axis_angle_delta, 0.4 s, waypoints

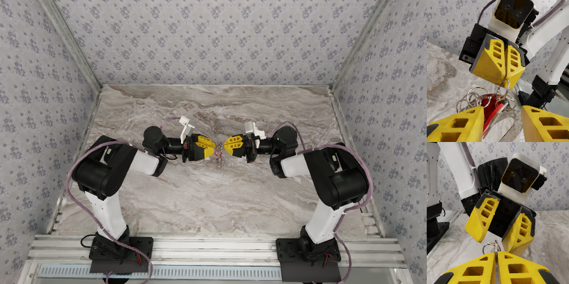R 284 -37 200, -3 100 5, 100 3 -3, 2. L 283 9 188, -8 -100 5, -86 9 50, 28. Camera -118 -2 871, 53 1 -85, 1 -100 0

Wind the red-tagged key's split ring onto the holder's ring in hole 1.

right position: 0.0 0.0 0.0; gripper: 0.0
left position: 0.0 0.0 0.0; gripper: 2.8
